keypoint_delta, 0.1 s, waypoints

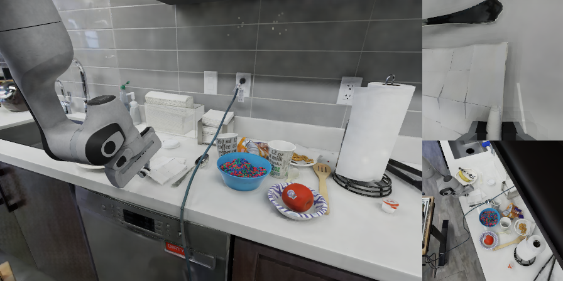R -219 374 621, 18 93 33, -47 38 -79, 10. Camera 400, 1 38 92, 100 -1 0

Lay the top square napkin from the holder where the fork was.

R500500500509492516490508484
